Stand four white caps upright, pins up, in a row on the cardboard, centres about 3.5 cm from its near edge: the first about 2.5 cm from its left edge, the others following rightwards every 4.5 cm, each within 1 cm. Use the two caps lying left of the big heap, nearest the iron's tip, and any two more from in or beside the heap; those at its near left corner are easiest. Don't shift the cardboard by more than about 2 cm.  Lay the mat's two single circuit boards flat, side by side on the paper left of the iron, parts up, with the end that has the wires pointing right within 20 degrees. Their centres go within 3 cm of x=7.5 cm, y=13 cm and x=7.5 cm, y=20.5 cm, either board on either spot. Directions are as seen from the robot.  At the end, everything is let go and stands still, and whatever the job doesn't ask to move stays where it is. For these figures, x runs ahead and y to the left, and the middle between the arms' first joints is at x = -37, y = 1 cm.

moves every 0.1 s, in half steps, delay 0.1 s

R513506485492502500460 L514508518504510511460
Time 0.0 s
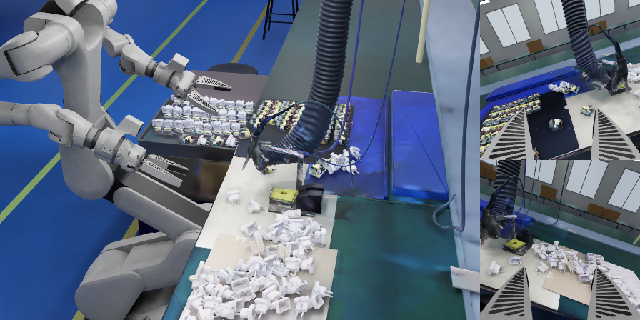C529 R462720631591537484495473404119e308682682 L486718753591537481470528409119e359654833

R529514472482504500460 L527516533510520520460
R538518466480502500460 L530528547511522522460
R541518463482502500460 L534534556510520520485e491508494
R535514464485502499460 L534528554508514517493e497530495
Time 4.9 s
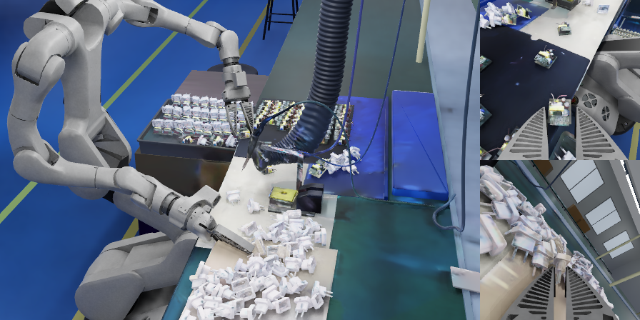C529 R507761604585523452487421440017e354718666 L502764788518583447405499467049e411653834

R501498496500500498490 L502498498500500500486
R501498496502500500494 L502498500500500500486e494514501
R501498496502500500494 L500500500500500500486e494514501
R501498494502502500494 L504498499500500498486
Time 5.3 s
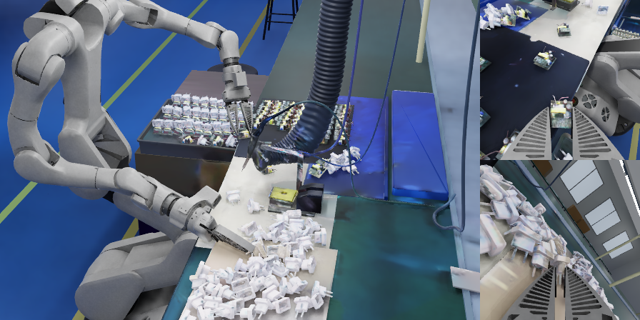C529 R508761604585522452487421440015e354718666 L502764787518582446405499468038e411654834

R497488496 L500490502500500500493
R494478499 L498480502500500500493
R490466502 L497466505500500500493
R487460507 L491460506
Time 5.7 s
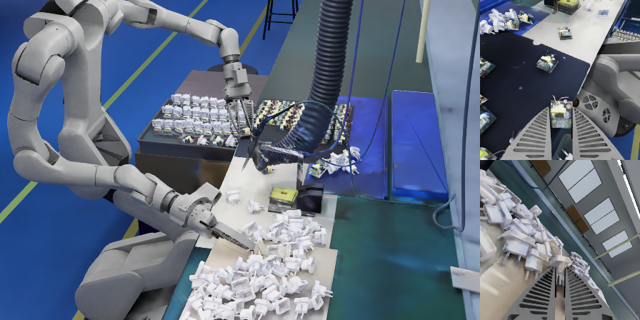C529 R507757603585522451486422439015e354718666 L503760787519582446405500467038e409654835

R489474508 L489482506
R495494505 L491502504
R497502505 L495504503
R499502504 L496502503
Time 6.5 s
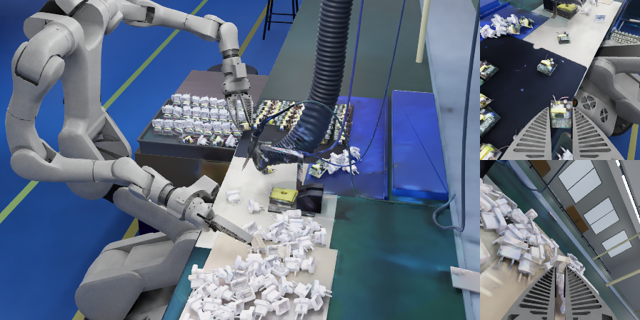C529 R506752603584522451486422439015e352718667 L502756788518582446405500467038e407653835

hold
hold
hold
R498484500497492515490 L497492484500508502490
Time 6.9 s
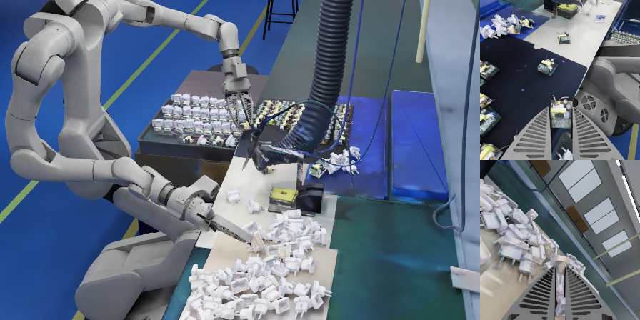C529 R506753604584522451486422439015e351718666 L502756788518582446405500467038e408653835

R496468499494484530490 L495484468502514502490
R476454481493482534490 L504478450502518498490
R461452467492482532490 L499482435500518498490
R450460457492482530490 L501480428500516498490e527494492
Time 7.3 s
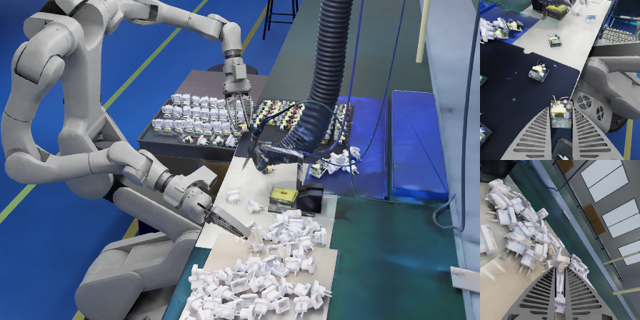C529 R503748604583539460509420441015e349718657 L500755781512583446403499476038e411651834

R447474460494480530490 L503482424500516498490e527500492
R464484473494486520490 L509482447500512498490
R474494481496484519490 L512480450501510496490
R469504480497480527490 L507484435499512496490e525508493
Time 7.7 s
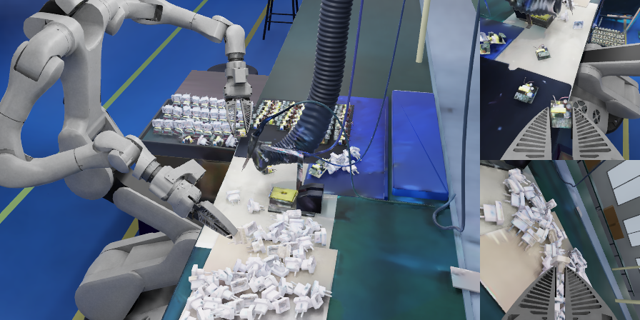C529 R493745597578555469533423446015e345715638 L499754768506583445401499487038e417651832

R481496486496484519490 L504488448500510498490e516524497
R497494496467468517490 L517478443499510496490
R502496500439450521490 L508484431497514496490
R499500496451460518490 L516478448497510495490e519526492
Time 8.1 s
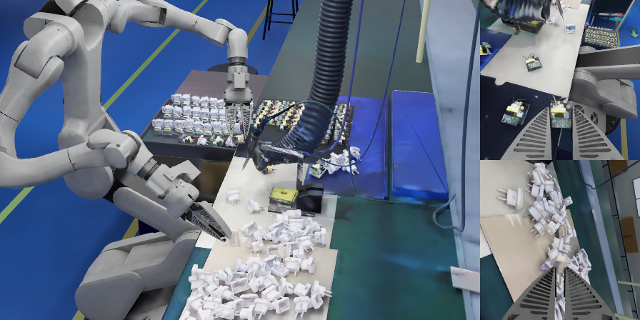C529 R490744595575560474551421465015e343710626 L497754757501584445400497494037e421653831

R499502496451460518490 L516480448499510494490e521532492
R501498496435448522490 L502492432500512498490
R500502498451460518490 L507486443498510498490
R498504500449460521490 L513484442497510496490
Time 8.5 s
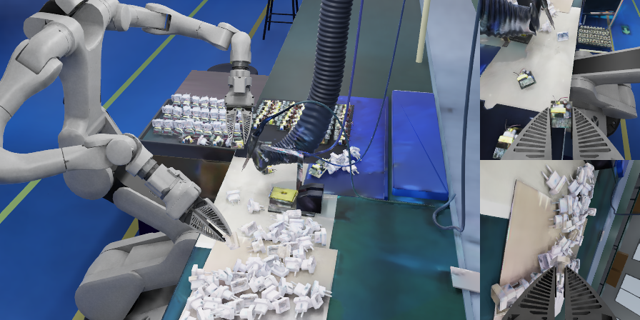C529 R490744595575560474565425513015e340698610 L497753747497584445400498502037e426659829

R501500496435448524490 L505494434498512498490
R500502498451460518490 L505490444495510497490
R496506503451460518490 L507490443497510496490e533500483
R500502500437448523490 L501500434498514498490e544502477
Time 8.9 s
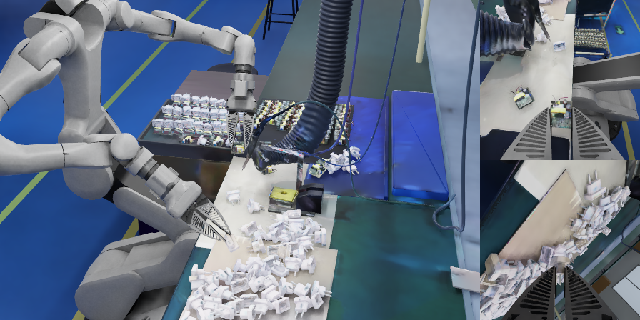C529 R490744594575560473562450561015e342685597 L496755735492583445401498511037e432665825

R498506502451460520490 L512486449497510496490
R495512503448458523490e516468480 L515500452497510496490
R498502498430444527490e520468479 L503526446498514498490
R483512487453450530490 L503530444496514499490e541510469
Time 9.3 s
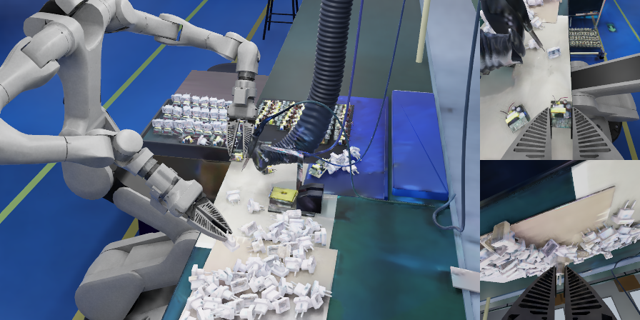C529 R490743593575560473539493592015e346676591 L496757724488583445402499520037e439667820

R466524485485464534490 L505530454496512499490e537500474
R458550484498476531490 L516514478497504496490
R465558489499480527490e508506500 L512508491
R477544488498482521490e514512499 L506512499
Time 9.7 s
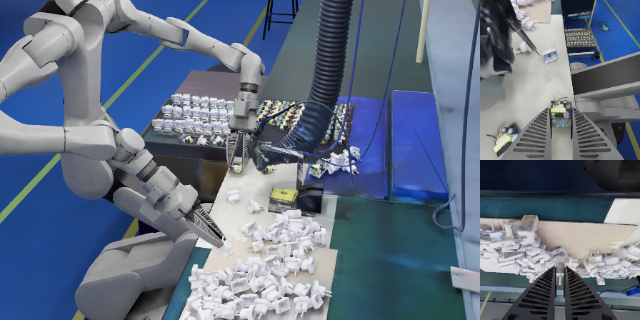C529 R484751592567573484519505598015e347672589 L496762718485582445403499525037e444668816

R495516487498490511490 L502512500e510482500
R500514490 L502506500500500500518e511476502
R500518498 L515490505499498496518
R504514497e496530511 L511492502498498498513
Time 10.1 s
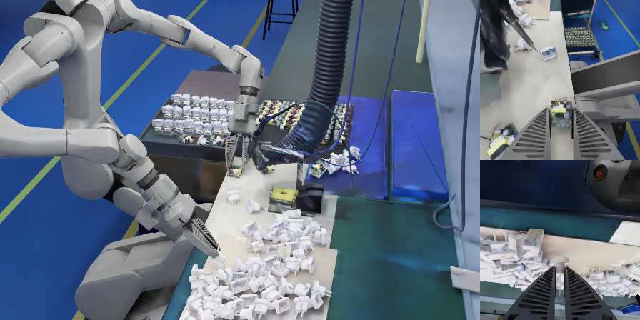C529 R483755590564576486514506599014e349673589 L496764718485582445403499525046e445667816

R505510497e497538515
R508502498
R506502499 Le508482500
R502508500 Le510478500
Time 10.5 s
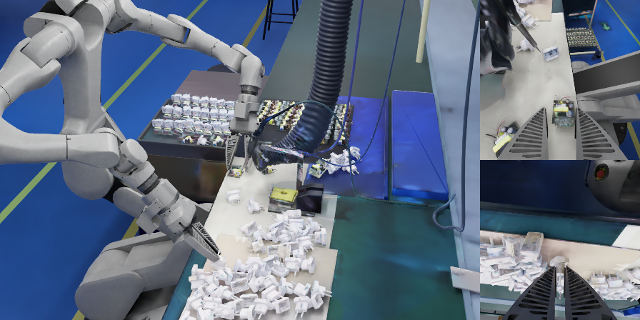C529 R483757590564576486514506599014e349678591 L495764718484582444403498525052e446665816

R502508498e499526513 L511494504
R504506497e497530515
R504504499 L496504501
R502502502 L496504501
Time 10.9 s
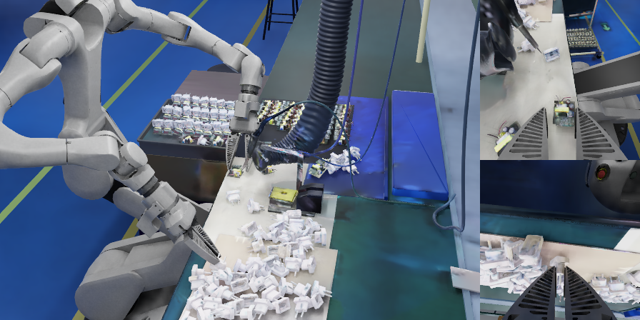C529 R483759590564575486514506599014e348681593 L497763718486582444403500524052e446664816

hold
hold
hold
hold
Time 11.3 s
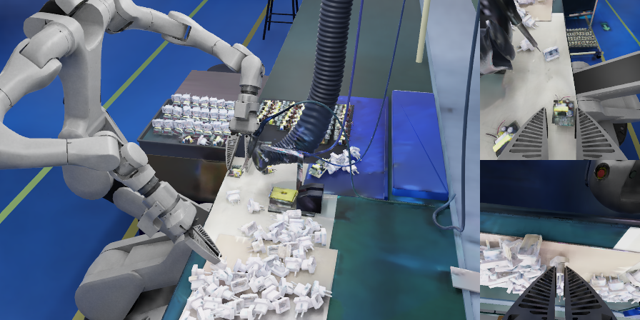C529 R484759590564575486514506599014e348681593 L497764718486582444403500524052e446663816

hold
R492504502 L500496502
R489506504 L501490504
R489508504 L501488506
R493508504 L501486506
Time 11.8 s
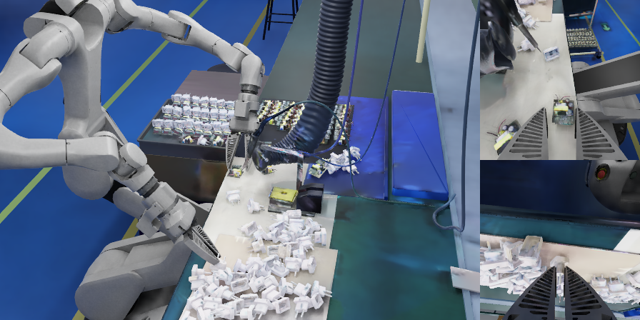C529 R483759590564575486514506599014e348682593 L497763719486582444403500524052e446663817

R495506503e494514509 L502484508
R495504505e494514509 L502482508e503476505
R495504505 L504482509e503474505
R497504505 L513474512
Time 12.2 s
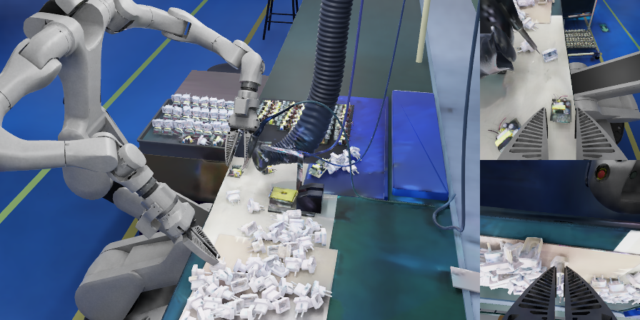C529 R483759590565575486515506599014e347683594 L496760720485582444403499524052e446660817

R497504505500498500514 L511474516504500497508
R497504505500498500513 L508476519506500499508
R497504505502500502510 L516474527510500498500
L521474534512498498500
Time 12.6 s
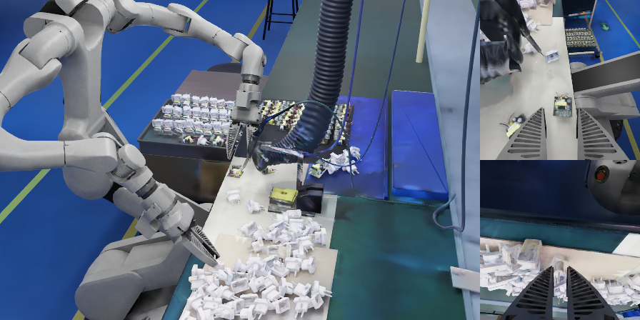C529 R482760591564575486514506599024e347683595 L498756723486583446403499524058e446656818

R496488499 L526472537513498495500
R488480500 L526472537515498495500
R481468508 L528476537513498495500
R477464517 L530482539514498497500e510470498
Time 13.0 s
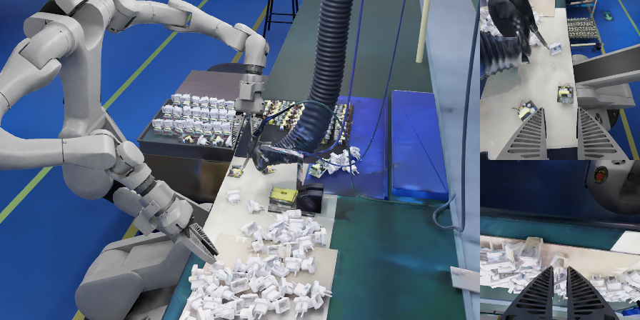C529 R481757591564575486514506599025e347683594 L502750730488588454403499523058e447652819

R490472541500498508530 L528488537514498497500e511470496
R504478560501496516530 L538478535511496494500
R522468559499494513516 L529484531509496496500
R535466550496494511500e587474468 L521494532510498498500
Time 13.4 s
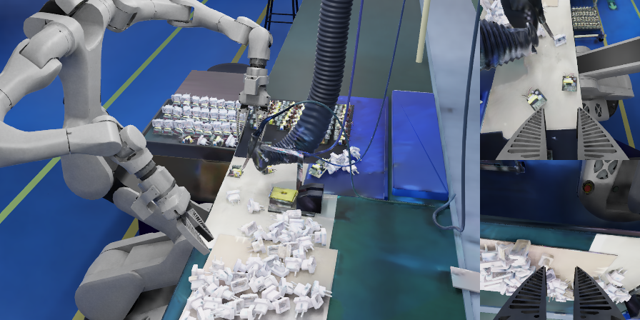C529 R478754600558581489513505599052e352681592 L507748737490591461403499522058e449648818

R538474557497494513500e602474471 L523498532510498498500
R556456545496496509500 L522498528510498498500
R568446541497498505500 L522500526510498498500e511476494
R574446550497496505500e621546522 L522500528509498496500e511472494
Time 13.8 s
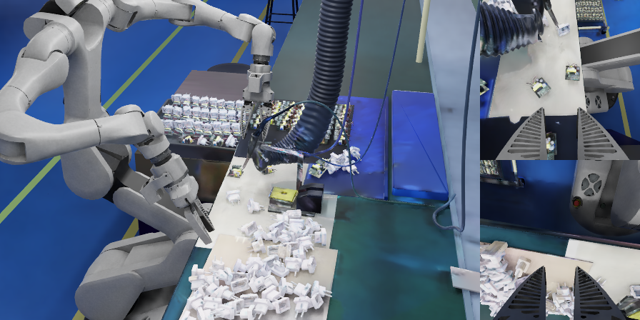C529 R479755614544589490508507599053e372679588 L509749743490594468402497522058e450646817

R570452561499494506500e618540529 L536484525507498492500
R566460564504494507500 L532490528509498494500
R558468563502496510500 L523502532510498498500
R552474563502496510500e601440495 L520504527510498498500
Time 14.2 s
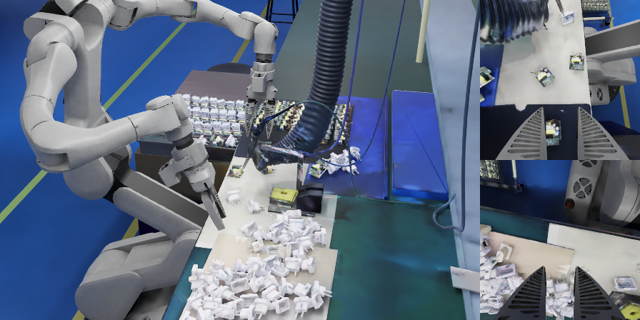C529 R485754626536593492503507600053e391683592 L515747748494596472402500520058e451643816

R566458552501498506500 L520506527510498498500e512482489
R571456555501498506500 L522508526510498498500e514478489
R559468559502498508500e597444525 L533494522507498494500
R564466560502498508500 L529500521507498494500
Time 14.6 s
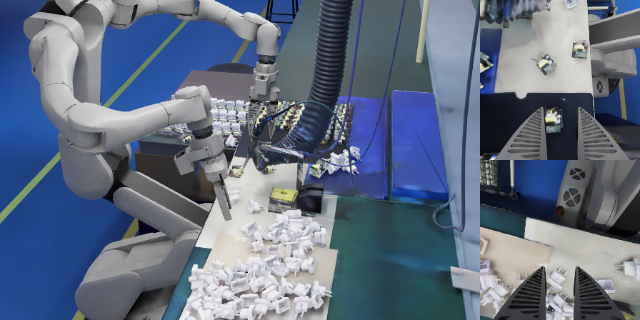C529 R491754638525597494499507600053e410674594 L517749754495598478402499519058e453641815

R555476568504496511500 L519510523509498496500
R545484568502494512500 L517512521510498498500
R538490564502494512500 L513512514510498498500e515482485
R535494558502496510500 L508514509508498498500e515478485
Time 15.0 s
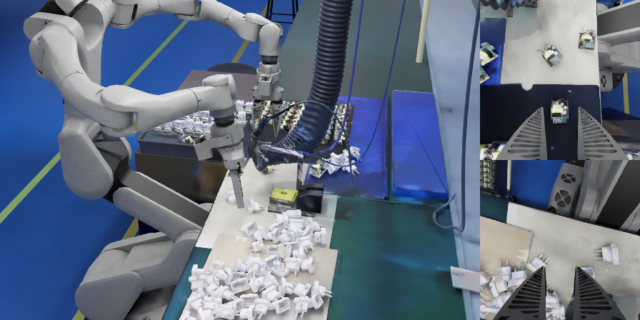C529 R500751652515599496496504600053e428667604 L520753758496599486402498518058e455640813

R527498550502496510500e553462546 L516496499505498495500
R519498541502496510500e545458538 L512498500505500495500
R527482531 L504504501
R517496523503498504500 L504508501504500499500
